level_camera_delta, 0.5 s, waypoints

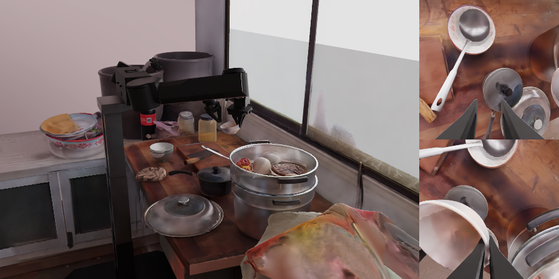R 140 572 1765, 2 99 13, 90 4 -44, 5. L 48 596 1921, 43 88 -17, 22 -29 -93, 28. Camera 923, 0 34 94, 100 0 0

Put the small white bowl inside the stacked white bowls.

R489540541504520519495 L502499499500500501502
